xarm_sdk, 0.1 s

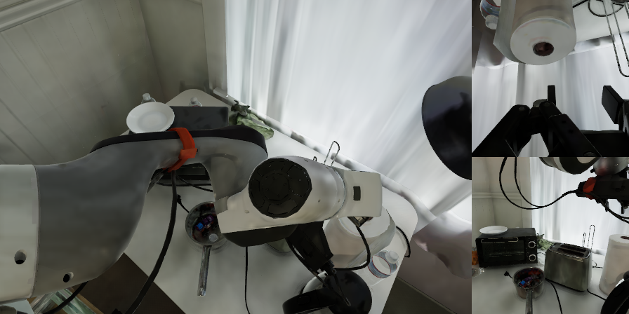R 551 -385 405, 63 -29 -72, 44 90 2, 53. Camera 178 -328 913, 53 31 -79, 51 -86 0
arm.set_servo_cartesian([551.5, -385.2, 405.5, 178.6, 43.6, 153.2])
arm.set_gripper_position(508)

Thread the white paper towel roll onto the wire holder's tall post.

arm.set_servo_cartesian([569.2, -398.2, 393.4, 177.0, 40.8, 138.7])
